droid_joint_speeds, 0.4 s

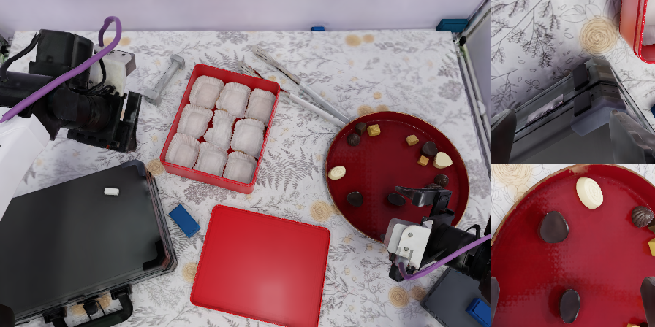R joints -13 60 37 -35 -47 -87, 270 -264 134, 54 62 -57, 82 -22 53, 88. L joints -10 113 103 -58 6 6, 424 220 141, 34 -16 -93, -30 -95 5, 55. Camera 146 -1 755, 34 -2 -94, -3 -100 1

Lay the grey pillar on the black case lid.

[0.00, 0.00, 0.00, 0.00, 0.00, 0.00, 0.00, 0.06, 0.27, 0.18, 0.40, 0.20, 0.29, 0.36]
